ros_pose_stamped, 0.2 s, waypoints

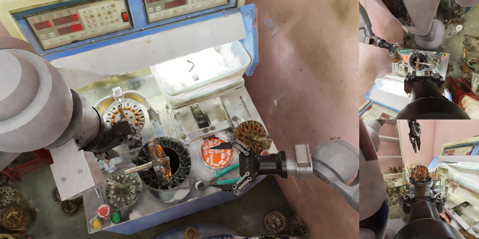R 281 -58 158, 23 91 -34, 97 -25 0, 100. L 304 127 335, 14 -20 -97, -23 95 -22, 50. Camera 118 54 832, 42 -8 -90, -18 -98 0
right_pose: {position: {x: 0.2806, y: -0.0577, z: 0.1585}, orientation: {x: -0.646, y: -0.504, z: -0.453, w: 0.350}}
right_gripper: {position: 0.1001}
left_pose: {position: {x: 0.3037, y: 0.1269, z: 0.3349}, orientation: {x: -0.121, y: 0.985, z: -0.107, w: 0.058}}
left_gripper: {position: 0.0503}

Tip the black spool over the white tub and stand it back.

finished: true
